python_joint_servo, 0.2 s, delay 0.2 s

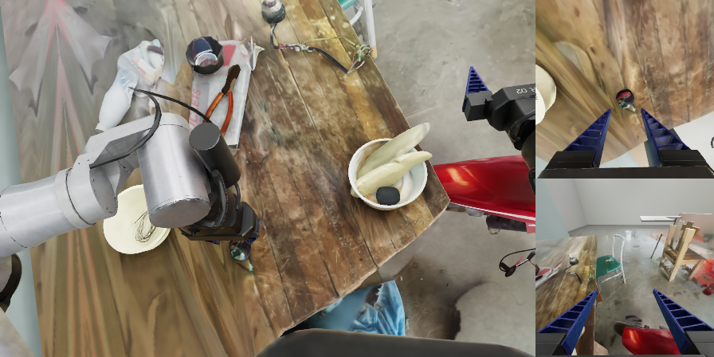R joints -25 -15 -9 -128 -16 71 -87, 542 -230 191, 96 12 -27, 13 -99 1, 103. L joints -74 72 -62 -120 91 87 21, 305 197 53, 0 0 -100, 4 -100 0, 57. Camera 144 -2 714, 38 20 -90, 8 -98 -18
right.servo_j([-0.430, -0.268, -0.156, -2.242, -0.284, 1.232, -1.514])
right.gripper.move(0.103)
left.servo_j([-1.297, 1.263, -1.077, -2.096, 1.581, 1.522, 0.362])
left.gripper.move(0.057)

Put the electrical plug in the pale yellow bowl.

left.servo_j([-1.237, 1.228, -1.127, -2.076, 1.492, 1.464, 0.365])
